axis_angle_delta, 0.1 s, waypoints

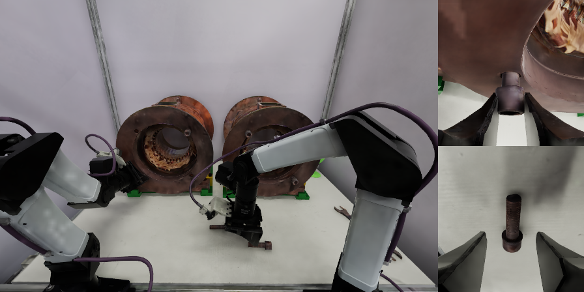R 170 -108 49, -1 5 -100, 100 1 -1, 45. L 349 321 107, 97 -3 -24, 10 -84 53, 22. Camera -238 -42 500, 93 8 -37, 9 -100 0

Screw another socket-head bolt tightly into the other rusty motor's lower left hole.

right position: 0.0 0.0 -2.5; rotation: 0.26 -0.82 -0.51 0.5; gripper: 4.4
left position: 0.0 -0.1 0.0; rotation: 0.99 0.11 0.06 16.6; gripper: 0.0
